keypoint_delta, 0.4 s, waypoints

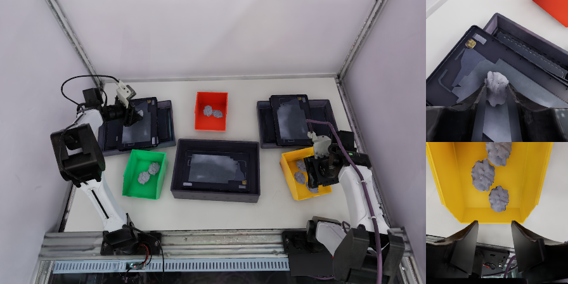R 330 863 357, -9 94 33, 97 1 23, 51. L -338 865 662, 63 50 59, 68 2 -74, 29. Camera 953, -3 85 52, 100 3 0

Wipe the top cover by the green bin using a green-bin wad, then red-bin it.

R501497502496498506505496507 L504497435491498510513502484
